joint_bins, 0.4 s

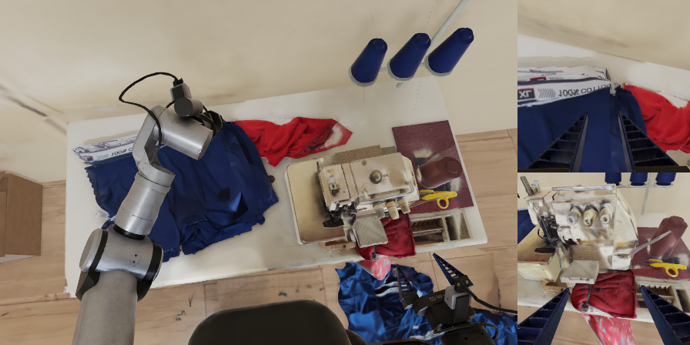R joints 75 -39 -18 -122 8 -31 -42, 141 -406 145, 90 12 -41, 13 -99 0, 94. L joints -64 17 -23 -64 27 81 43, 573 63 121, 46 -11 -88, 17 -96 21, 41. Camera 189 -27 978, 26 -4 -96, -14 -99 0

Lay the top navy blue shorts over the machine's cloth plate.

128 128 128 128 128 128 128 234 121 129 115 142 139 118 123 100
